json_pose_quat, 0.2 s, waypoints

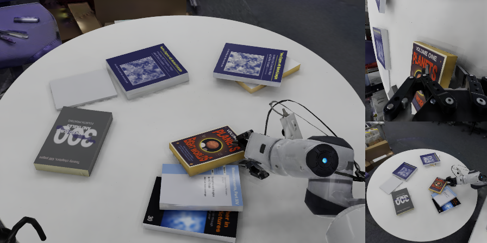R 563 -71 31, 73 16 -66, -64 -17 -75, 55. Camera -119 333 922, 67 -23 -70, -33 -95 0
{"arm": {"position": [0.563, -0.071, 0.031], "rotation": [0.316, -0.718, 0.562, -0.264], "gripper": 0.055}}

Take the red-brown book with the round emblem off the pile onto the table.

{"arm": {"position": [0.575, -0.069, 0.027], "rotation": [0.320, -0.709, 0.573, -0.259], "gripper": 0.010}}
